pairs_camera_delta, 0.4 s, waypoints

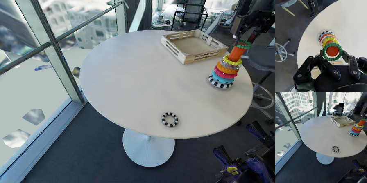R 405 -189 513, 1 70 72, -99 12 -10, 63. Camera 443, 1 -69 -73

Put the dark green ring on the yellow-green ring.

position x=-1 y=+10 z=+9 rotation rx=-1.0 ry=+0.6 rz=-0.5 grip=-40
